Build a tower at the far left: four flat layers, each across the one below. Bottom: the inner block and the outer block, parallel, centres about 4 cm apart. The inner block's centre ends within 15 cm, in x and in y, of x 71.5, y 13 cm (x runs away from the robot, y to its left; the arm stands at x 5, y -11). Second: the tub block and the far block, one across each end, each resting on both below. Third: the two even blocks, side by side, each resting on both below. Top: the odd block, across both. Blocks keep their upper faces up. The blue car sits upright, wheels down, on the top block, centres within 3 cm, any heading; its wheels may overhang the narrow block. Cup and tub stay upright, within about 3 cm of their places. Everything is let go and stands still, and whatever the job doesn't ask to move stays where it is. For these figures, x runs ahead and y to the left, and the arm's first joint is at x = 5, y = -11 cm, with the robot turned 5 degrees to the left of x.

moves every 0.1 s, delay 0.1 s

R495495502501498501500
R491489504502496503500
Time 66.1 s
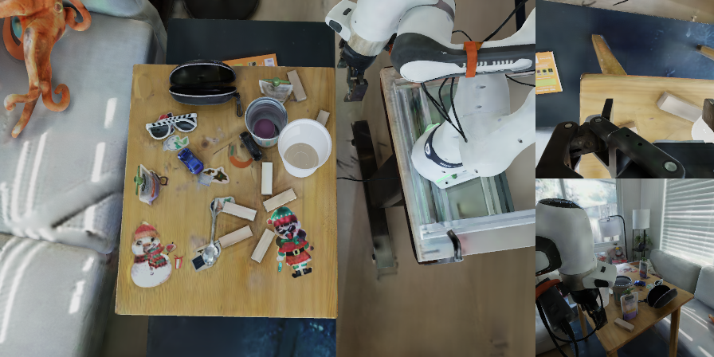C579 R541790362489598482510483402088e665713343

R482482507504493505500
R475475510506491506500
R467474514507490507500
R463477516507490506500
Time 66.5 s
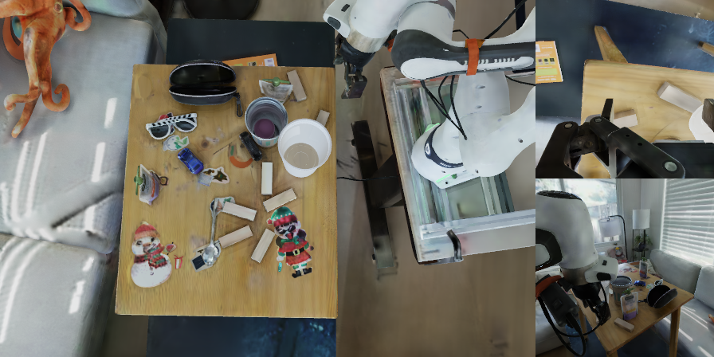C579 R537784364484597484516487402088e663712344

R469484514506492504500
R470492514506492503500
R472498514505493503500
R473500513505493503500
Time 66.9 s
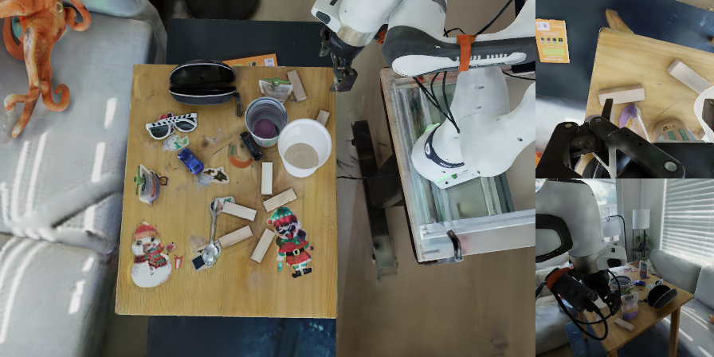C579 R530781366482597487522491403088e659710345

R476501512504494503500
R481499511504495502500
R485501509504495502500
R487502508504495503500
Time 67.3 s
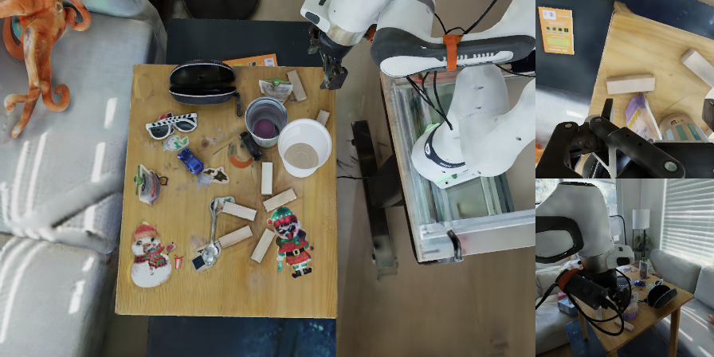C579 R525782368480597489527495404088e655707346

R488504507503495503500
R489505506503495503500
R489506506503495503500
R490506505503495503500
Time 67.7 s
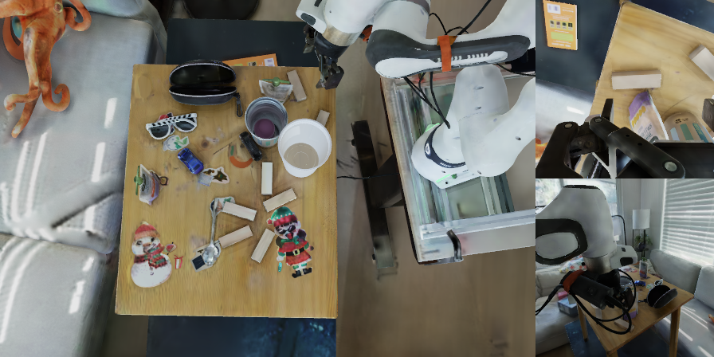C579 R522783369479597490529497404088e653706347

R493505504503496502500
R495504503502497502500
R496502503502498502500
R496501503501498502500
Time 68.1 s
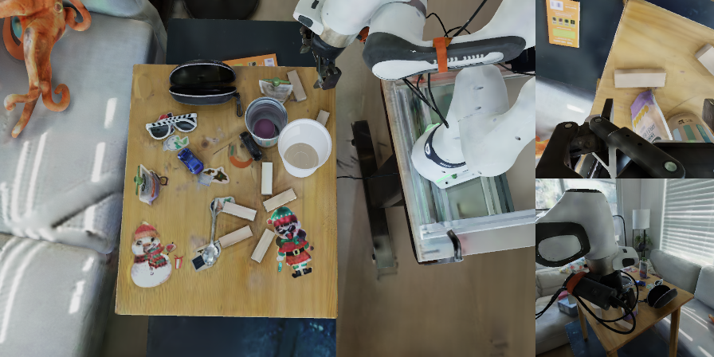C579 R521784369479597491531498405088e651706347

R497501503501498502500
R497501503501498502500
R498501502
hold
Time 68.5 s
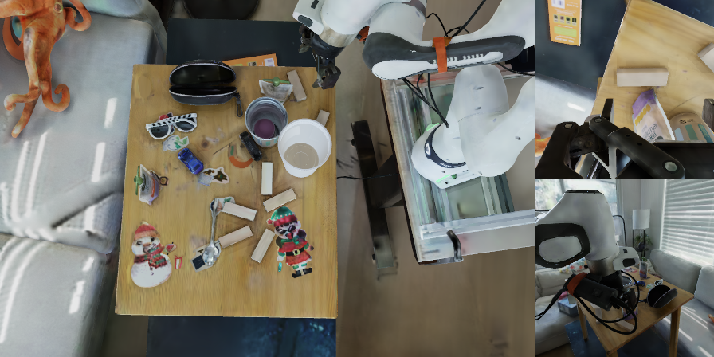C579 R520785370478597492532500405088e651706348

hold
hold
hold
hold
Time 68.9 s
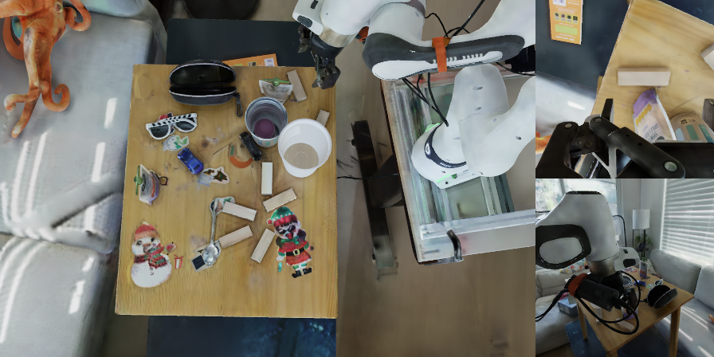C579 R520785370477597492533500406088e651706348

R498509500
R495519499
R493528499
R491534500
R490536501
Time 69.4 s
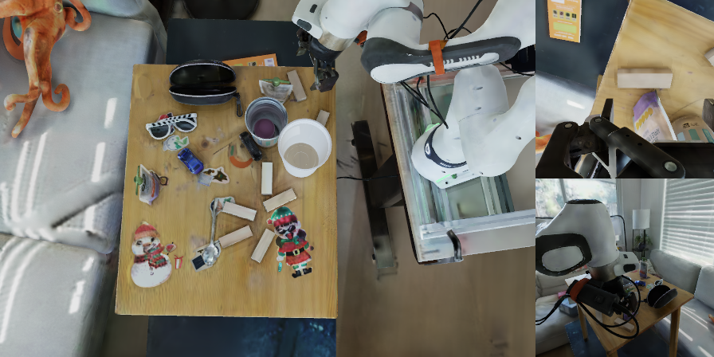C579 R519791369476597491533500406088e650705349

R490535501
R492526502
R493519501
R494515501
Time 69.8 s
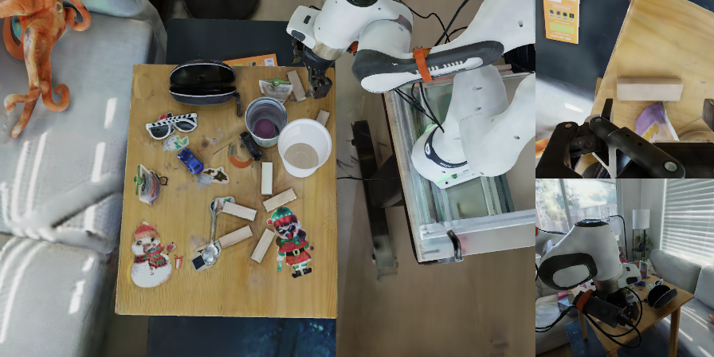C579 R517799369476597492533500406088e645703350

R495514501
R495515501
R496512501
R496511501
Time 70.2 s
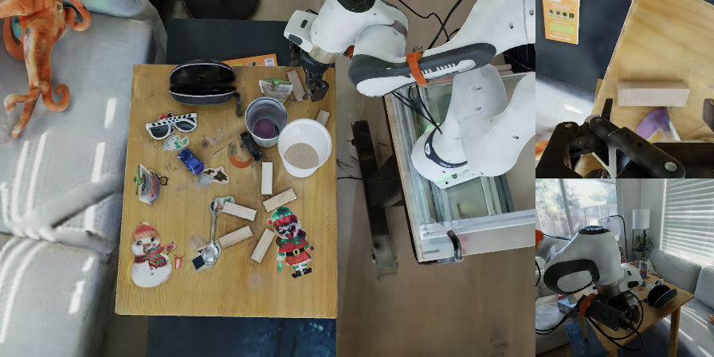C579 R516803369476597492533501406088e642702350

R496511500
R496510500
R497511500
R496511500
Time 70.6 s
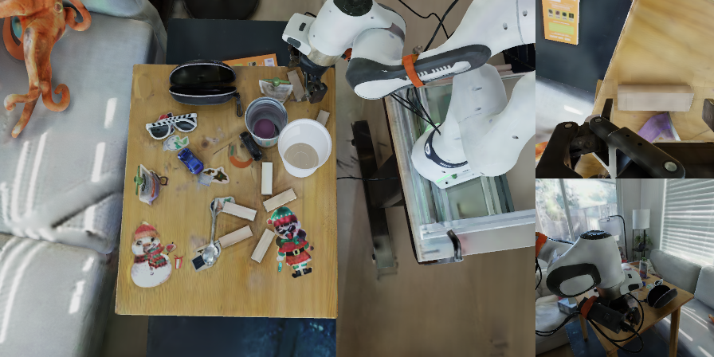C579 R515805369476597493533501406088e641702350

R496510501
R497509500
R497507500
R498505500
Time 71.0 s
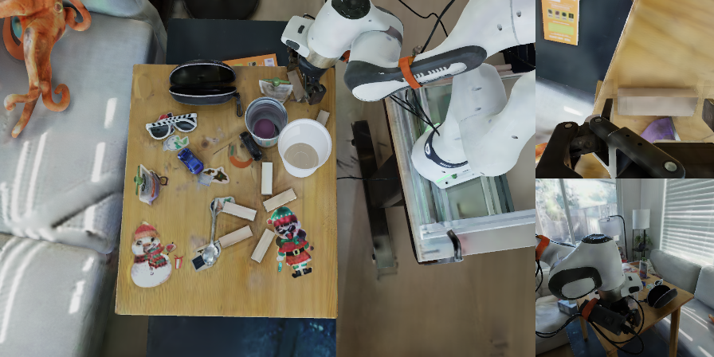C579 R515807369477597493534501406088e639701350

R498503500
R498503501
R498502501
R498502501
R498502500
R498501500
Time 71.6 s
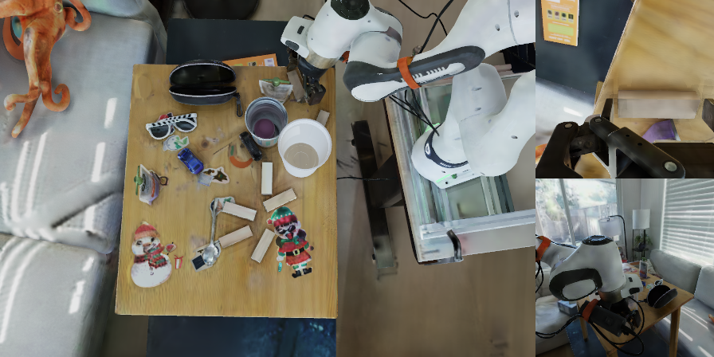C579 R515808369477597493533501406088e638701350

R498500500
R498499501
R498498501
R499498501
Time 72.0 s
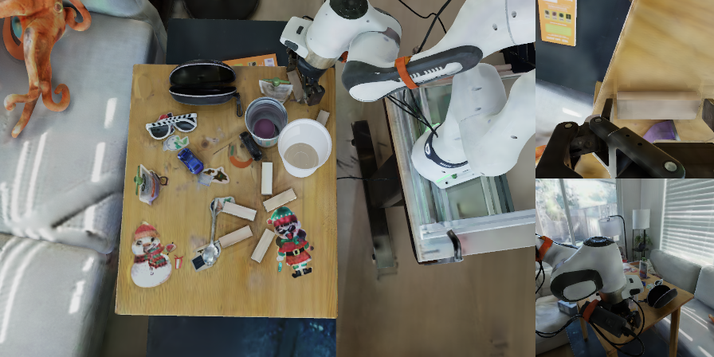C579 R514808369477597492533500406088e637701350

hold
hold
hold
hold
R501500500500499499460
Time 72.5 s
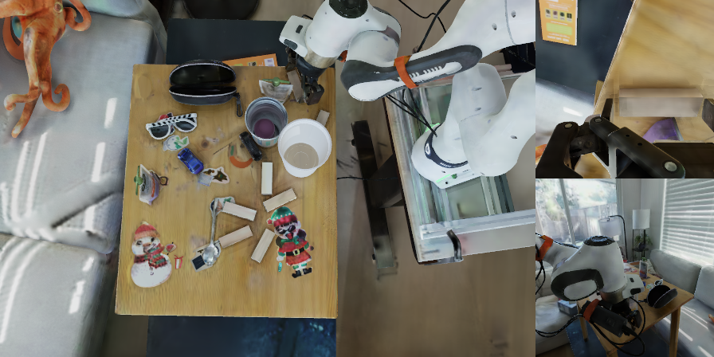C579 R514808369477597492533500406088e637701350

R501500500500499499460
R501500500500500499460
R501501499500500499460
R502501499500500499460
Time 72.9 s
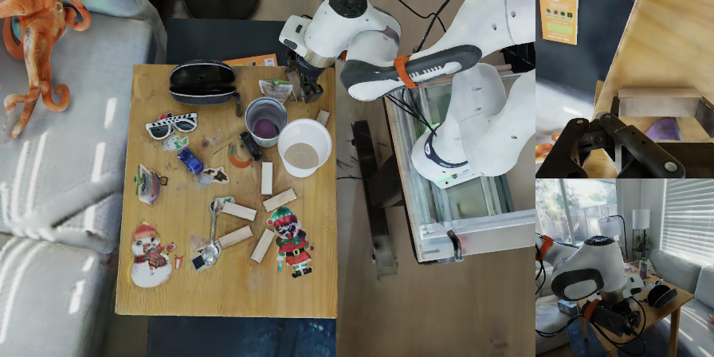C579 R514808369477597492533500406075e637701350

R502501499500500499460
R502501499
R502501499
hold
hold
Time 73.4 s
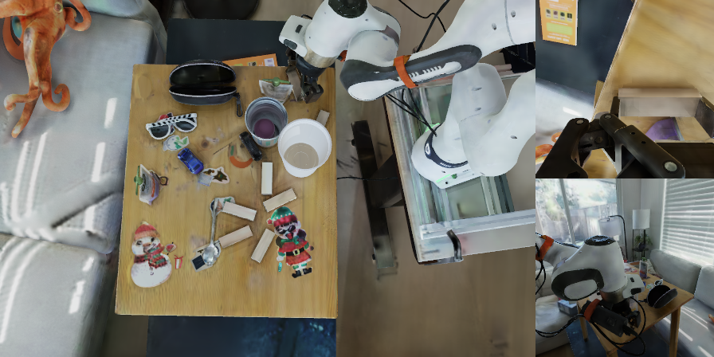C579 R514808369477597492533500406075e637701350

R501497499
R501493499
R500486500
R499479500
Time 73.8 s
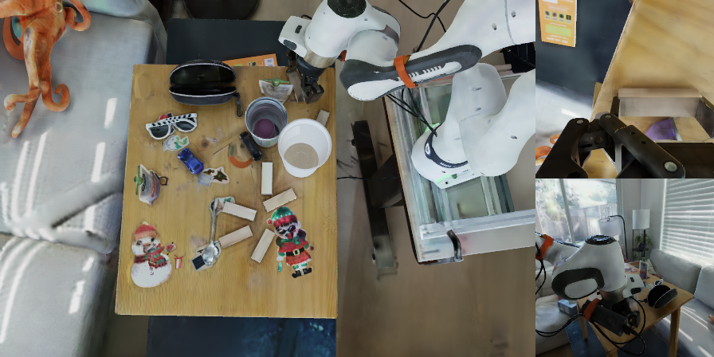C579 R514808369478597492534499406075e637701350

R501469503
R504461504
R508454507500503502490
R511450509500504502490
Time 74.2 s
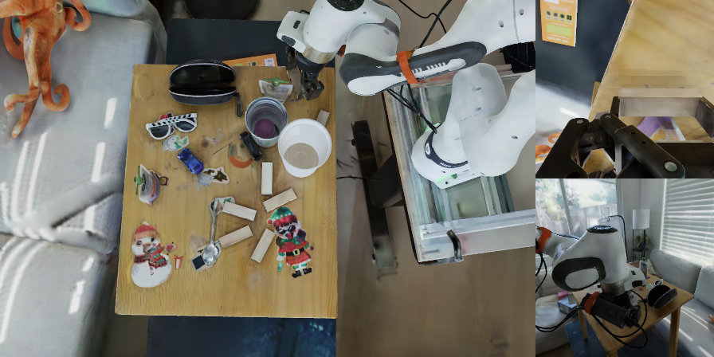C579 R514800369480598491535499406075e640702350

R512447510501505502490
R512447510501506502490
R510447509501507502490
R508448509502508501490
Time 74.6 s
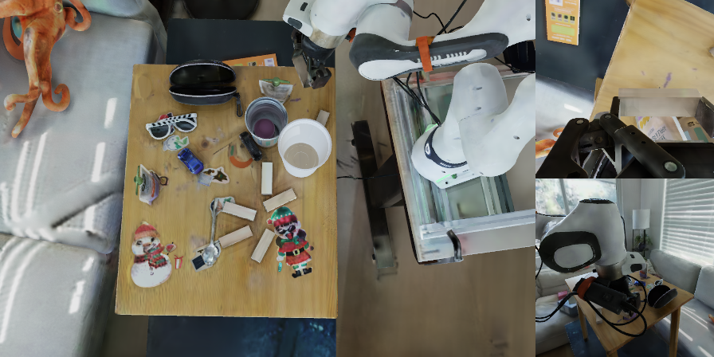C579 R517787370479597491533498406075e646703349

R502449507502509500490
R498449505502511500490
R488454499502513499490
R481458495501515499490
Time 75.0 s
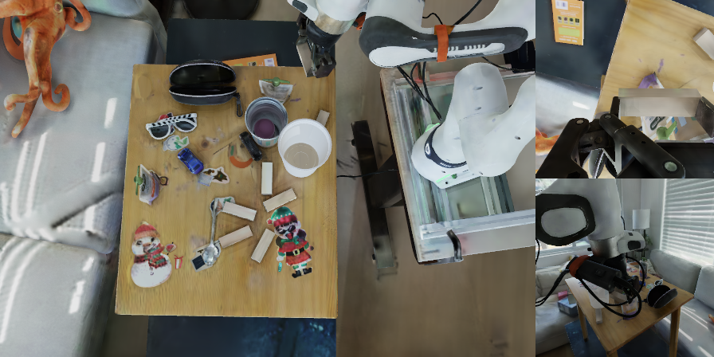C579 R518772371479597492527498404075e648704348

R471468489501517499490
R464476486501518498490
R459486483501518497490
R456492481500518497490
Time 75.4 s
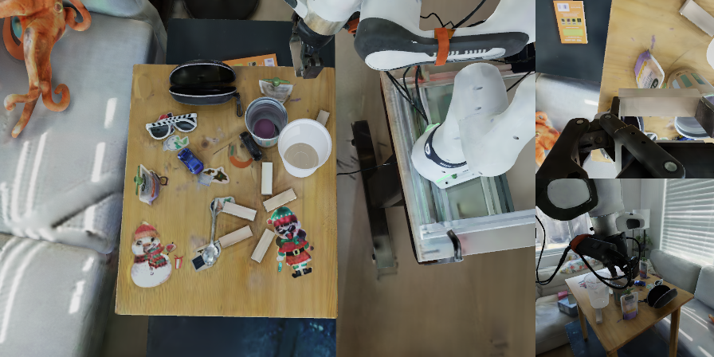C579 R511762366479598496514498401075e643702346

R455497480500517497490
R455499480500517498490
R455500479501517499490
R455501478501518500490
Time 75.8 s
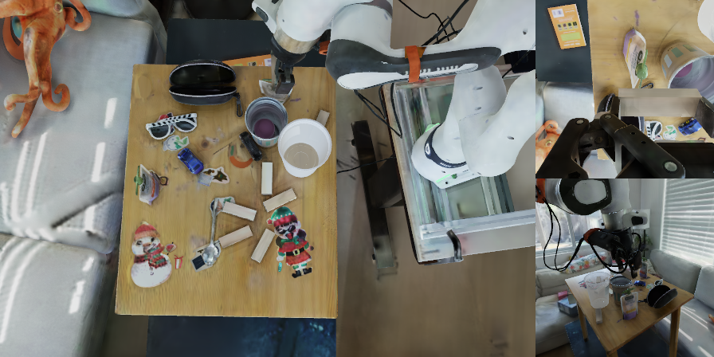C579 R498762357483598499498498400075e630699343

R455502477501518500490
R455504476501517501490
R454505476500517502490
R454507475500517502490
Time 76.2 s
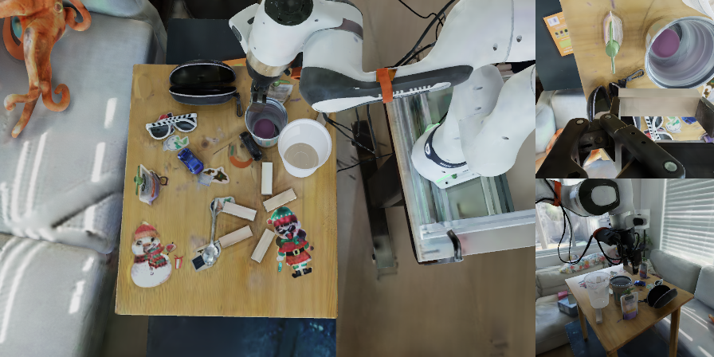C579 R488765348485599502483499401075e619697341

R455508474501517502490
R455508473501518502490
R456509473501518503490
R456509473502518503490
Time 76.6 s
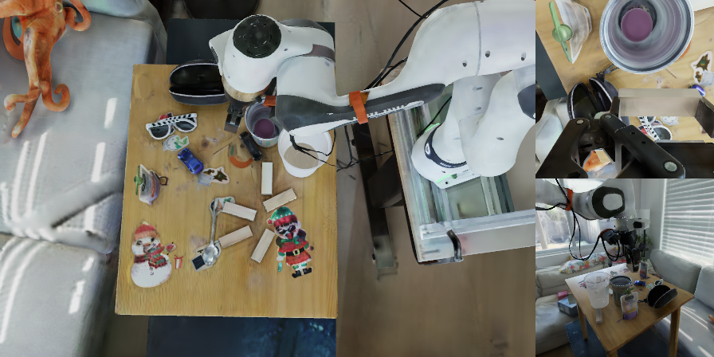C579 R480768340487599503470499405075e609698339

R458510474503518503490
R459510474504518503490
R460511474504518503490
R461512473504518504490
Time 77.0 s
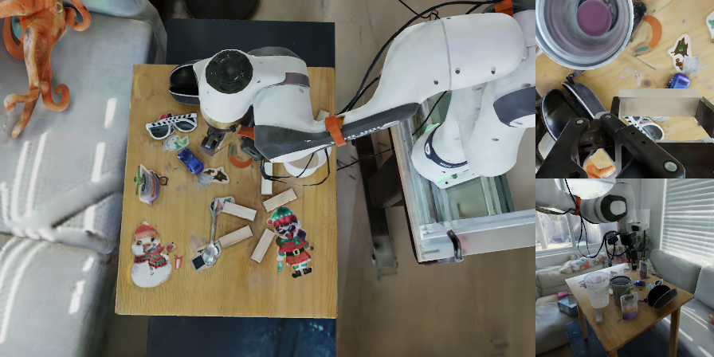C579 R470773328489599505454499411075e597700336

R463513472504519504490
R465513471505519504490
R467513470505519504490
R468513470505520504490
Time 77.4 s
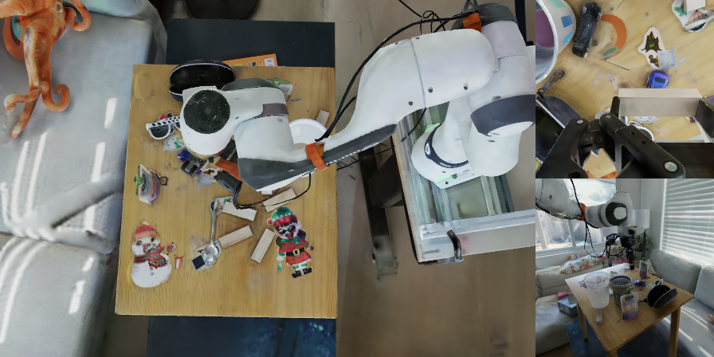C579 R462779317490599509440501420075e587703333

R471513469504520503490
R473514469504520503490
R475514469505520503490
R476514469505520503490
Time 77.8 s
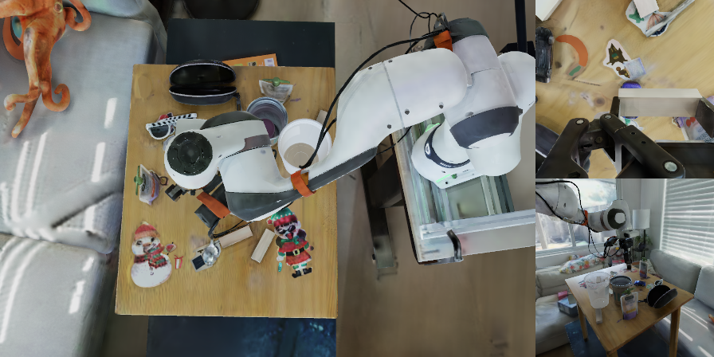C579 R456785305491599512427501432075e579707328

R477515468505520503490
R478515468505520504490
R478516468505520504490
R479517468506520504490
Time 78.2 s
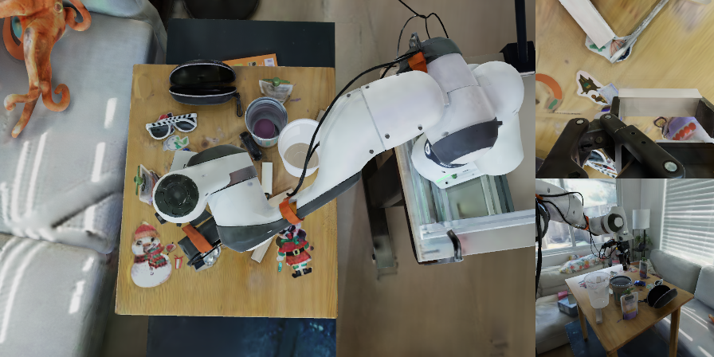C579 R453790294493599515417502445075e572712324

R480518469506520504490
R481518471506519505490
R482512481505515505490
R484511488505513505490
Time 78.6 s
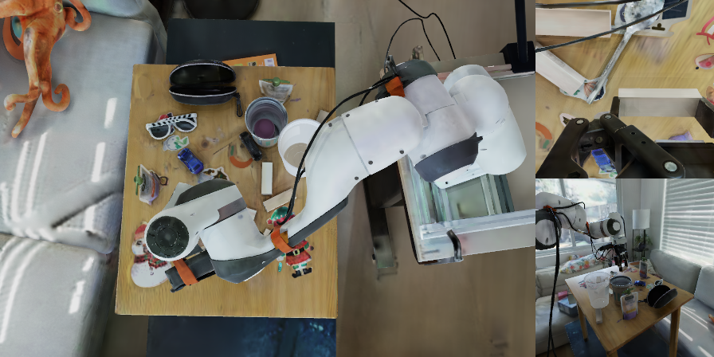C579 R451798282495598518409503459075e565719317

R485509493505511505490
R487507497504510505490
R488508501504507504490
R489507504504505504490
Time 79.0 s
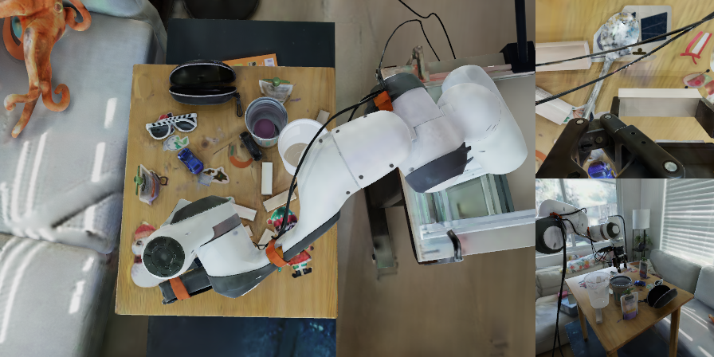C579 R450803277496598520405503468075e561724314

R490506507504504504490
R490502507504503504490
R490501507503503505490
R490502506503502505490
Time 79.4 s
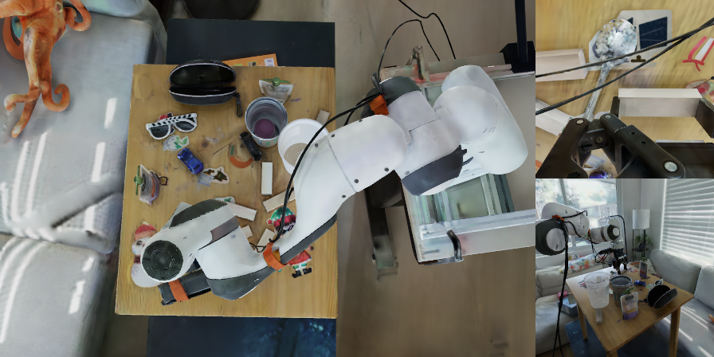C579 R450806277497598520405504469075e560725313

R490501506503502505490
R489502506503502505490
R489503506503502505490
R489502506503502506490
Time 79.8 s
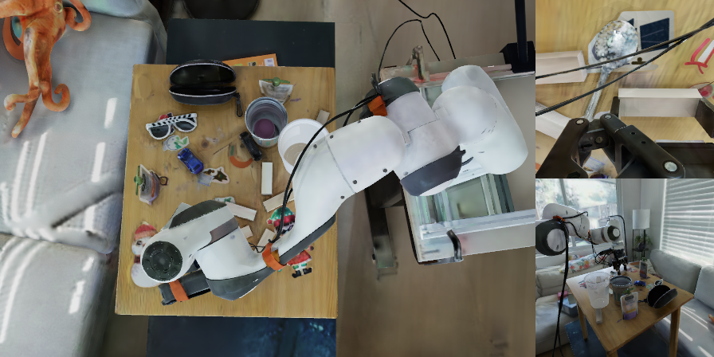C579 R450807277498598521405504469075e560726313

R489501506503502506490
R489501506503502506490
R489501506502502506490
R489501506502502506490
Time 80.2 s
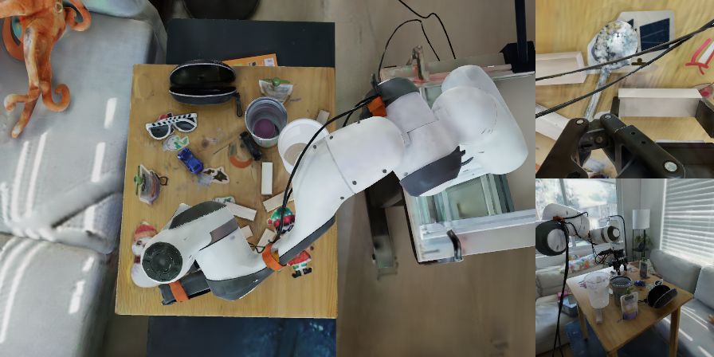C579 R450808277498598521405504470075e560726313

R489501506502502505490
R493501505502501504490
R496500503502501503490
R498500502
